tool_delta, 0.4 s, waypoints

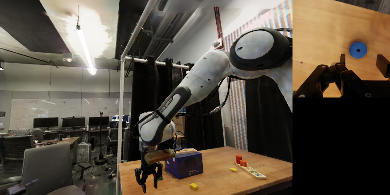R 3 335 595, 0 100 0, -88 0 -48, 52. Camera 392, 1 -14 99, 100 4 0

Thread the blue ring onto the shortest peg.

R500501531500500500499
